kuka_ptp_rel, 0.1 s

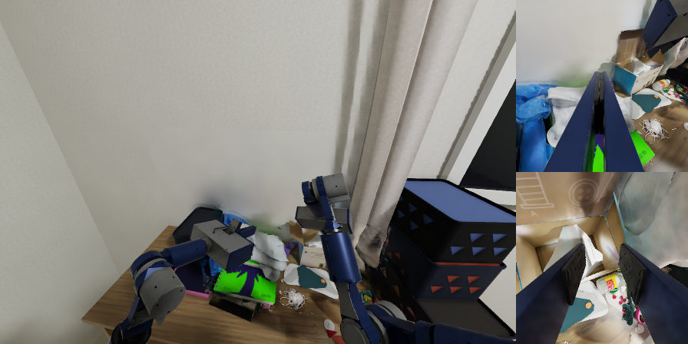R joints -50 116 82 -91 -54 110 15, 594 -271 157, 37 -48 -80, -47 -83 28, 35. L joints -98 -110 144 -127 17 80 -5, 543 17 218, 71 -60 -38, -64 -77 0, 0. Torso joints 444. Base. Camera 106 0 621, 91 0 -41, 0 -100 1

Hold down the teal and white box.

R: PTP_REL {A1 0.03, A2 0.20, A3 0.93, A4 0.08, A5 0.50, A6 -0.42, A7 1.34}
R: GRIP(76.7)
L: PTP_REL {A1 0.32, A2 0.13, A3 0.00, A4 0.30, A5 -0.13, A6 -0.71, A7 0.08}
